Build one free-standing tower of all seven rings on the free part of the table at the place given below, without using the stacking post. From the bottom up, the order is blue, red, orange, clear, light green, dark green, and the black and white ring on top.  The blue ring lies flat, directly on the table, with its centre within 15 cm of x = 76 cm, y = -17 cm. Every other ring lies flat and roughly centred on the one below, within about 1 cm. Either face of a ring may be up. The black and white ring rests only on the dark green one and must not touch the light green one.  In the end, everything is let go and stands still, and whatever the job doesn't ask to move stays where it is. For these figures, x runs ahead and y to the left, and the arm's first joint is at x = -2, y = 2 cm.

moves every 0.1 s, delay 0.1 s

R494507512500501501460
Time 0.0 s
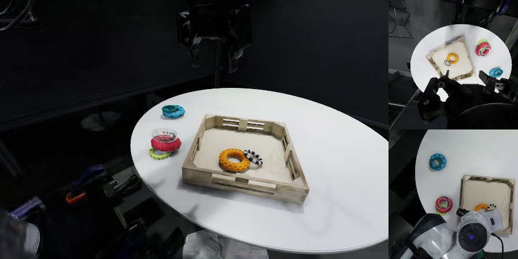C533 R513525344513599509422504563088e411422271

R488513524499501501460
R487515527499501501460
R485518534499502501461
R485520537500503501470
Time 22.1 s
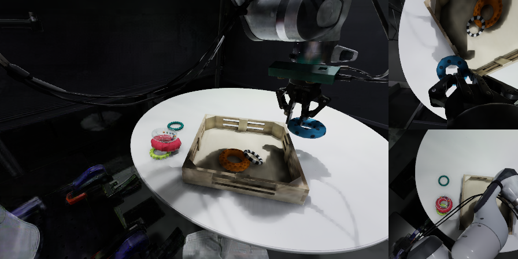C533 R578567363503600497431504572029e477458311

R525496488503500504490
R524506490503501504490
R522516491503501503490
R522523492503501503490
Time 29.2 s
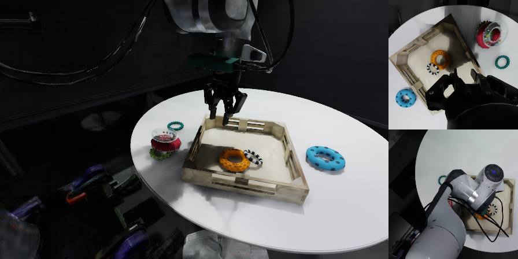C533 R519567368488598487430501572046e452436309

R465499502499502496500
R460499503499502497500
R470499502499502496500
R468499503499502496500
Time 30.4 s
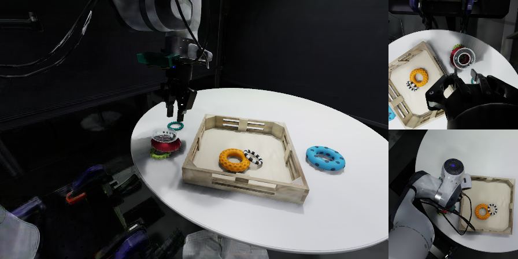C533 R486567373487597480429505570046e440430307

R480507502501503498500
R485509501502503498500
R488509502502503498500
R491508503502504498500
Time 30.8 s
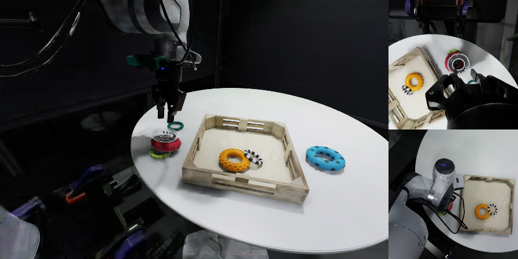C533 R479569373487597478429506570046e438429307

R492507504503504498500
R492507505503503498500
R492508504503503498500
R492508505502503499500
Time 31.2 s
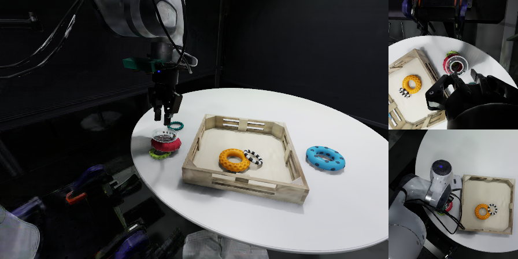C533 R477571372487597478429506570046e438429308

R495506505502504499500
R497504506503504498500
R499504506503504498500
R499504505503503498500
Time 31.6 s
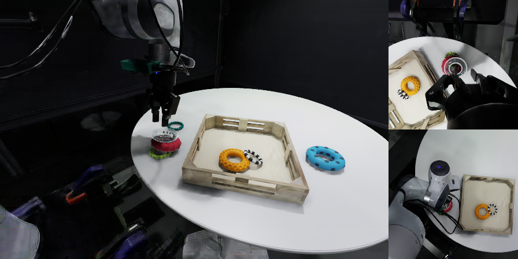C533 R475572372487597478429506570046e437429308

R499503505503503499500
R500503505502503499500
R500502504502503499500
R500501503
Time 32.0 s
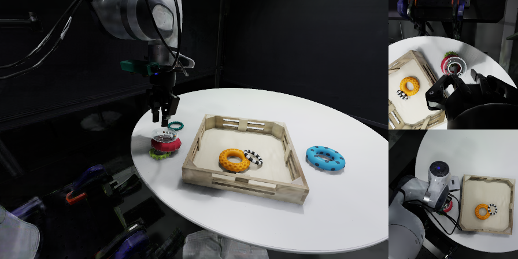C533 R475572373487597479430506571046e437429308

hold
hold
hold
hold
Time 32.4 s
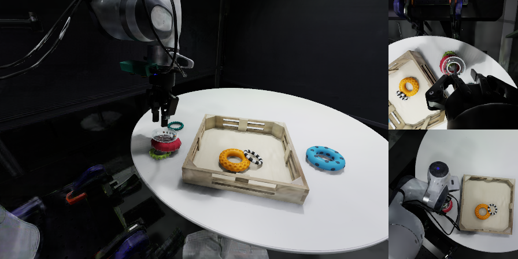C533 R475572374487597481431505572046e437429308

hold
hold
hold
hold
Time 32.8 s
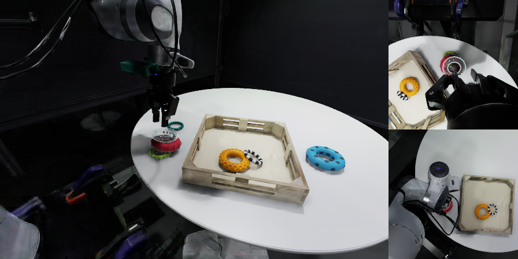C533 R475572374487597481431506573046e437429308

R499509498501499499500
R498517497502499499500
R497523495502500499500
R497526495502500499500
R499520497
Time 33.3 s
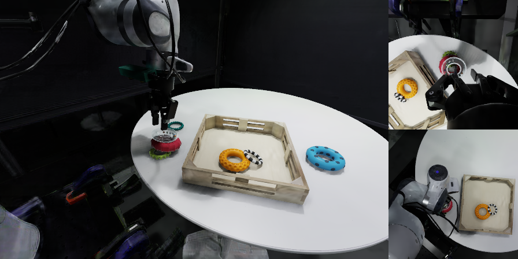C533 R474575373488598483431505573046e437429308

R500513498
R501507500
R501503501
R501503501500499499460
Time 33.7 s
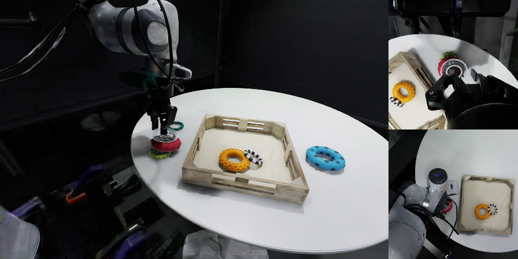C533 R474579372489598484432504573046e438430310

R501503501500499499460
R501503500499499499460
R501503500499499499466
R502502500499500499474
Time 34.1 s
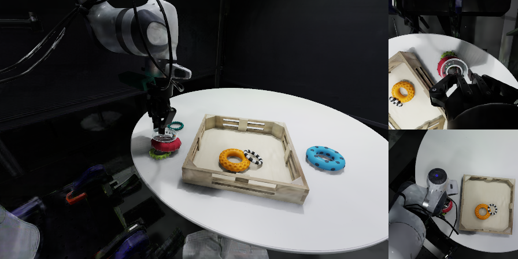C533 R473579372489598484431504573024e438430310

R502502499499500499478
R502502499499500500478
R502502500500499500478
R502502500
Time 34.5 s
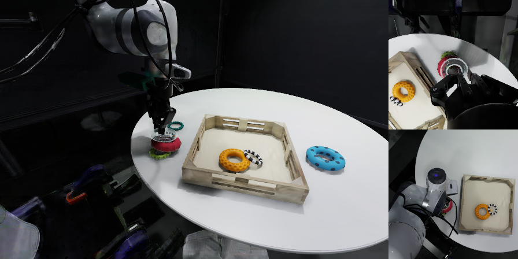C533 R473580372489598484431505573022e438430310

R502501500
R502501500
R502501500
R506492512
R510483523501500500490
R514484536502500499490
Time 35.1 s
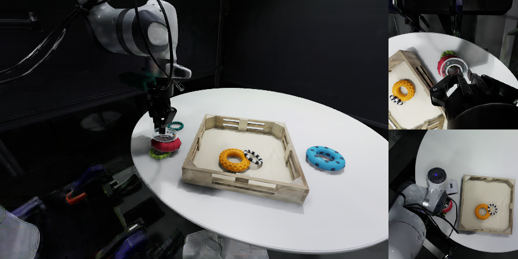C533 R474580373490598484431505572022e439431310

R514486543503500499490
R512492547502500499490
R510497548502500499490
R510500549502501499490
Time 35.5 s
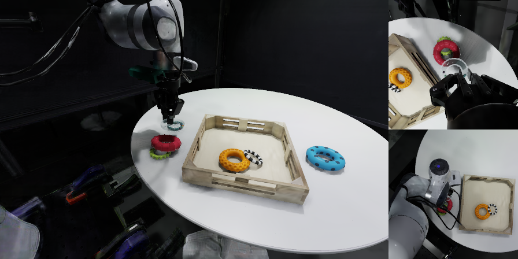C533 R480577385493599489431503572022e441433314

R511502550502501498490
R512502551502501498490
R512501551503501498490
R513501551503501498490
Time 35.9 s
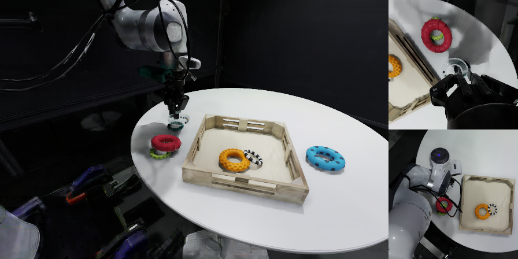C533 R484579399495600492431502572022e445439321

R514501551503501498490
R514501552503501498490
R513501549503501498490
R509499538
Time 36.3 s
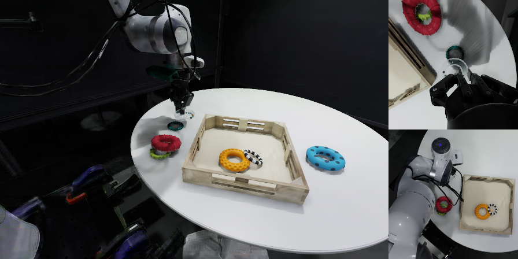C533 R488581411497600496431501572022e448444327

R507500532
R505501527501501499490
R504500524
R503500521
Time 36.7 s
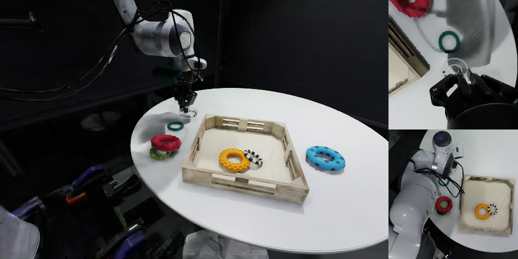C533 R492584421499600499431500572022e450451333

R502498519
R501496516500501499490
R500494512
R499495509
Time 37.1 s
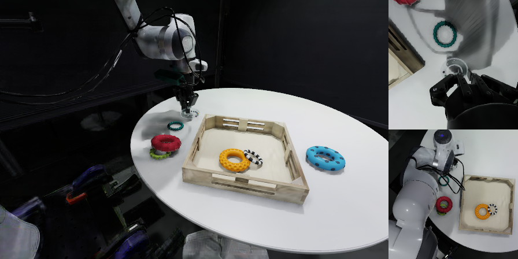C533 R494587426500600500431500572022e451455335

R498497506
R497496505
R497496504
R497498504
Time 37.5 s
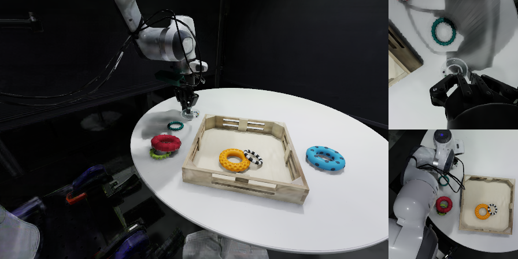C533 R494587427500600500431500572022e451456336

R496498503
R496498503
R496498503499501501524
R496498503499501501524
R496498503499501501524
R497496503500501500517
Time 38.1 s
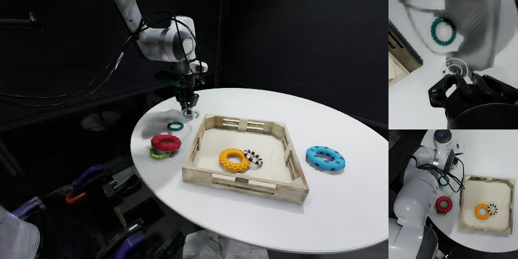C533 R494588427500600500431500572034e451456337

R497493503500501500508
R498492501
R499493499
R499495497
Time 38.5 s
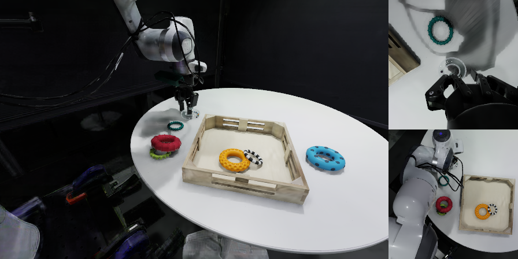C533 R493588428500600500431500573047e451457337

R499496497
R499497497
R498497497
R498498497
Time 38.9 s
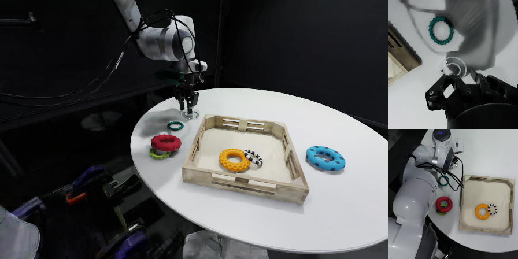C533 R494587428501600500432501573047e451457337

R497499497
R497500498
R498500498
hold
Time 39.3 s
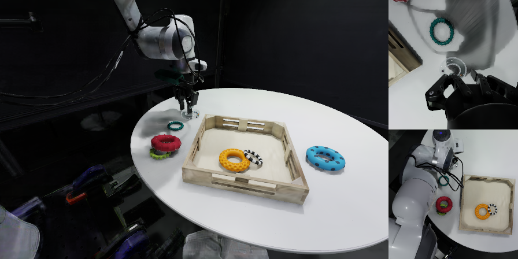C533 R493587428500600499432501573047e451456337

hold
hold
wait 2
R498486493500499501500
R496471485
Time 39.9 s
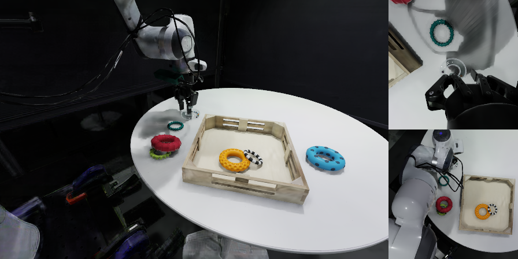C533 R493587427500600499432500573047e450455336

R492469471497499502506
R488472459496499503506
R485478451495499504505
R488487460496498503500
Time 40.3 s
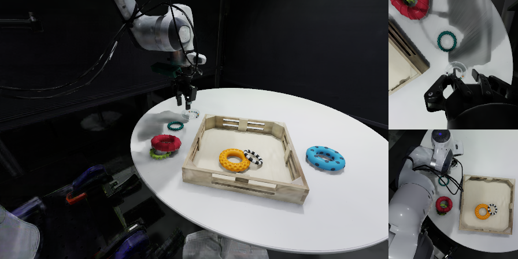C533 R491579421499600497433501574053e448449332

R487492459496498503500
R486494458496498503500
R484495454495498504500
R488495464496499503500
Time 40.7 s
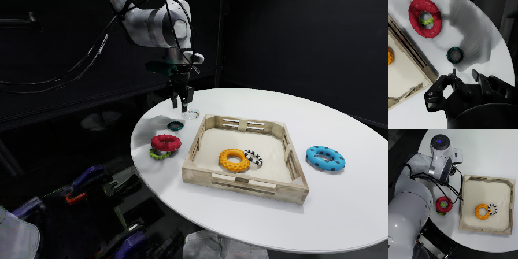C533 R487577409496600493432503574053e446443326

R488493463497499503500
R488493461497499504500
R486492455496498504500
R489493465497498503500
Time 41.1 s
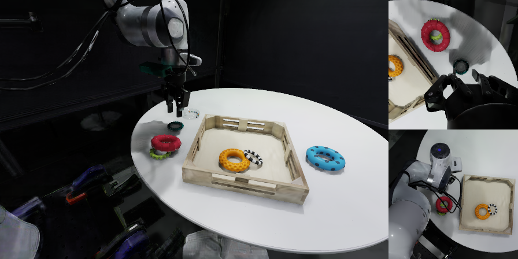C533 R484577397493599489433504574053e443438321

R489492464497498503500
R488493464497498503500
R488493463496498503500
R490493467497498503500
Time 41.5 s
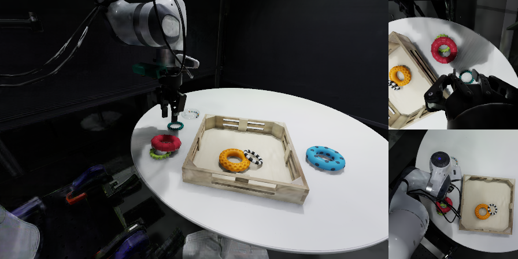C533 R480576386491598485432505573053e441434316

R491496473498499503500
R493499478
R495502483499499502500
R497503488
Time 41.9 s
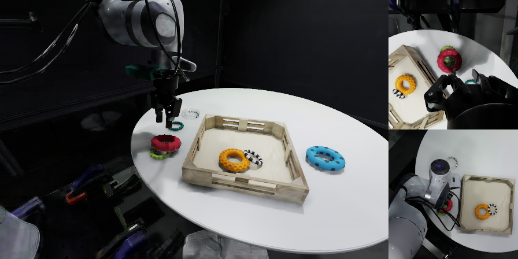C533 R477576378489598482432506573053e439432312

R499503492
R501502495
R502502496501498500500
R502502497
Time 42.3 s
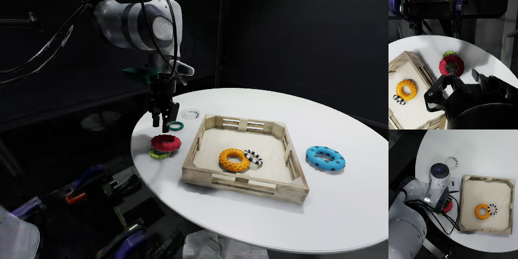C533 R475577373487597480432506573053e439431311

R503502498
R504501500
R505499502
R506498504
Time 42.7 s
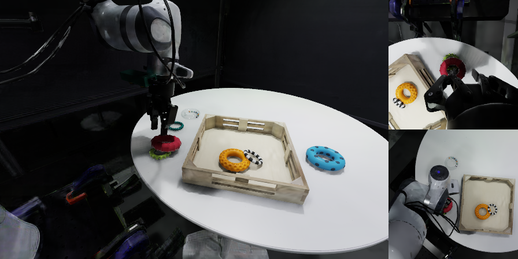C533 R474578370487597479432507573053e438431310

R506498505
R507498506
R507499506
R506499505
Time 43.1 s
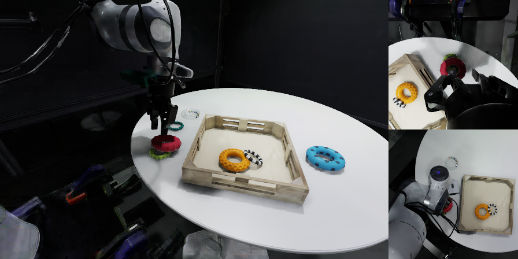C533 R474578371487597480432506573053e438431310

R504499503
R502499503
R500500503
R499500502
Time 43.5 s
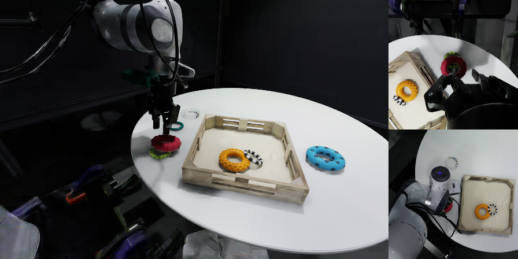C533 R475578371488597481431505573053e439430310

hold
hold
hold
hold
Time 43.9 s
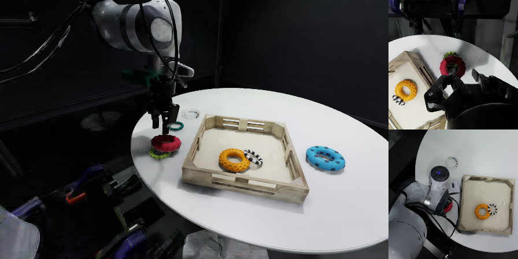C533 R475578371488597481431505572053e439431310

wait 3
R500511499
R499520497
R498527496
R498532495
R498525496
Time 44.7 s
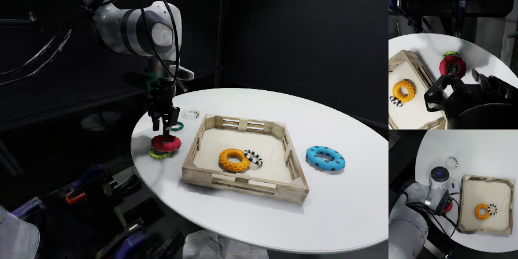C533 R475580371488597481430505572053e440431311

R499517497
R500509498
R501505498
R501503499500501498460
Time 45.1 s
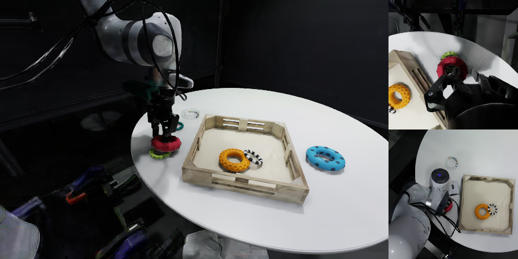C533 R474586371487597481430505571053e442433314

R501503498499501498460
R500503498499501499460
R499503498499501499460
R500502499500500500468
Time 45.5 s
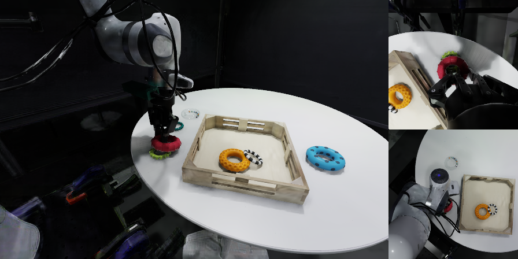C533 R475586371488597481431506572032e442434314

R500501499500500500471
R500501499500500500472
R500501499500500500472
hold
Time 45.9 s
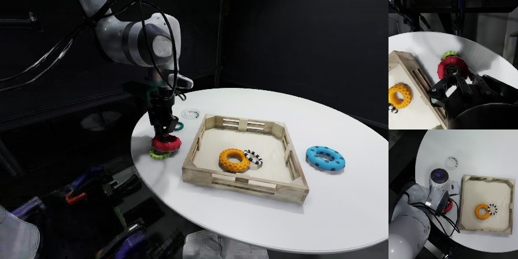C533 R475586370488597480431506572028e442434314

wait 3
R502483503
R504464507
R514443509
R523427510501500500490
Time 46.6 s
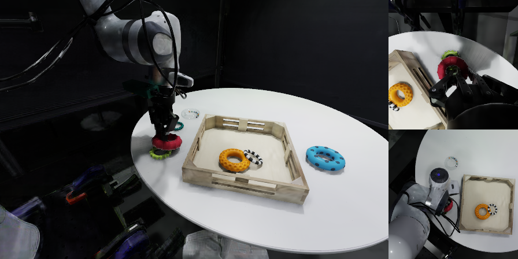C533 R476584371489598481431507572028e441433313

R533435505
R539451498502499501490
R542469493502499502490
R532483492501499503490
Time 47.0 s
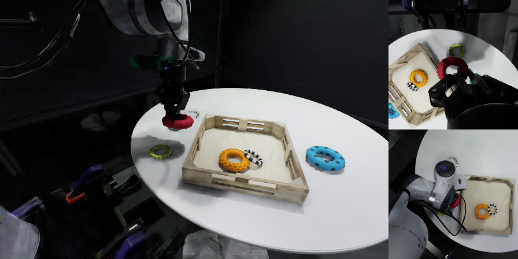C533 R486568374492598483432507573028e438429307

R533490493501498503490
R535493494501498502490
R541495495501498502490
R535496497501498502490
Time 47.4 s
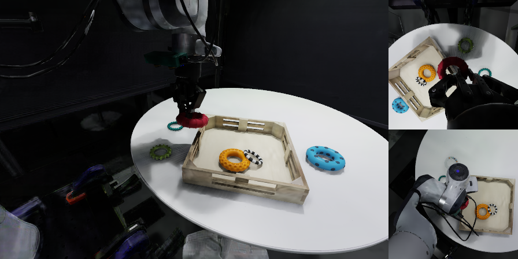C533 R497565370493599485433506574028e440429305

R539498497501497502490
R541498497501497502490
R546498496501497501490
R539498498
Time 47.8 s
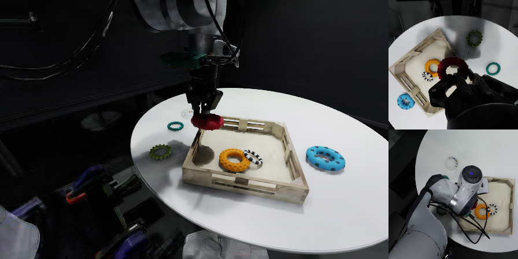C533 R508565368493599487433506574028e444431306

R540498497501498501490
R542498498502497501490
R547498497502497501490
R539497498502497501490
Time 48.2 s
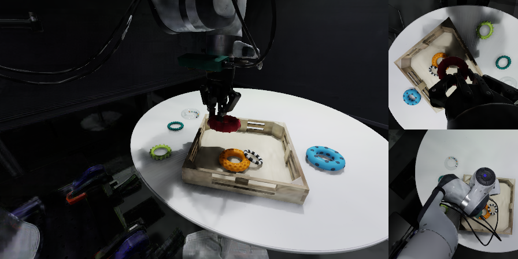C533 R520566366495599488433505574028e449433307

R541498498502498501490
R542498498502498501490
R547498498503498501490
R539498499502498502490
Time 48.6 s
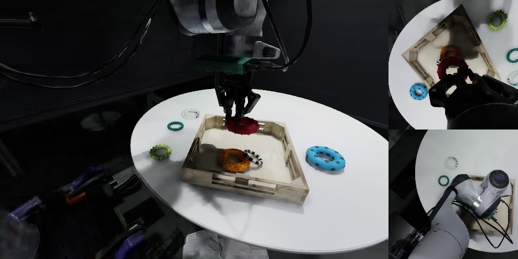C533 R532566363496599489433505574028e454436308

R540499499503498502490
R541499500503498502490
R544498500503498503490
R536498501503498503490
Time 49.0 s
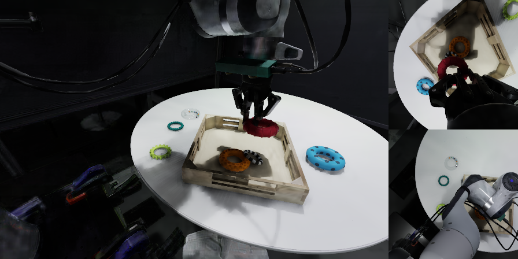C533 R545566361499600491433506574028e459440309

R537498501503498503490
R539498501504498504490
R543497500504498504490
R536497501504498504490
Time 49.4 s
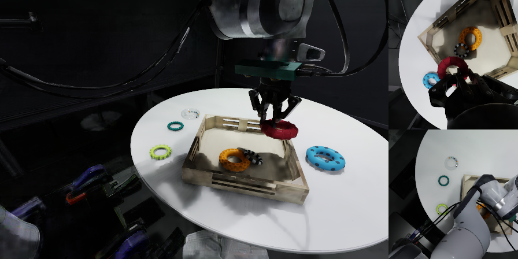C533 R557566359500600492433506574028e465444309

R538498501504498504490
R539499502504498503490
R544498501505499503490
R536498502504499503490
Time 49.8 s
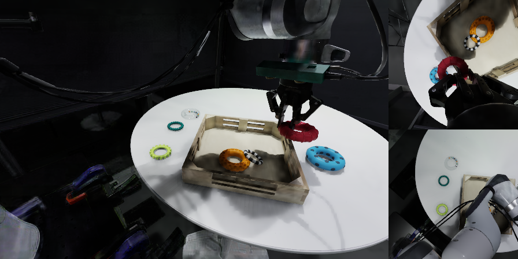C533 R567566356501600493432506573028e470449310

R538501501505498504490
R540503502505498504490
R543505502505498503490
R536504503505498503490
